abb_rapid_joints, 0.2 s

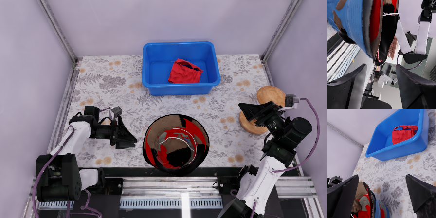R joints -40 34 27 3 -63 40, 241 -295 278, 92 39 -2, 27 -67 -69, 80. L joints 1 69 36 -55 77 -4, 140 149 180, 4 -96 -26, 3 -26 96, 50. Camera -186 16 976, 51 1 -86, 0 -100 -2
T_ROB_R: MoveAbsJ [-40.0,33.7,26.8,2.5,-63.3,39.9], vmax, fine, tool0;
T_ROB_R: g_MoveTo 80.3;
T_ROB_L: MoveAbsJ [1.0,69.4,36.3,-54.7,76.6,-4.0], vmax, fine, tool0;
T_ROB_L: g_MoveTo 49.5;

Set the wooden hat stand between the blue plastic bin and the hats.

T_ROB_R: MoveAbsJ [-48.6,31.7,22.3,7.5,-65.2,57.5], vmax, fine, tool0;
T_ROB_R: g_MoveTo 80.0;
T_ROB_L: g_MoveTo 50.4;
